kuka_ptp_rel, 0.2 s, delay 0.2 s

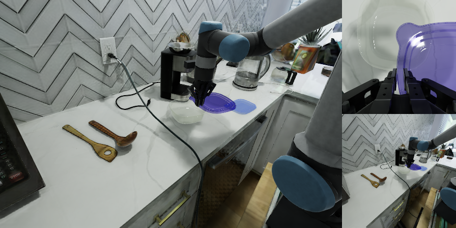R joints -200 -85 121 -126 -90 -3, 472 -27 112, 0 -1 -100, -29 -96 1, 12. Camera 86 547 477, 58 -61 -54, -70 -71 5

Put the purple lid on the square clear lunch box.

PTP_REL {A1 0.13, A2 0.16, A3 -0.08, A4 -0.11, A5 -0.01, A6 0.31}
GRIP(0.0)
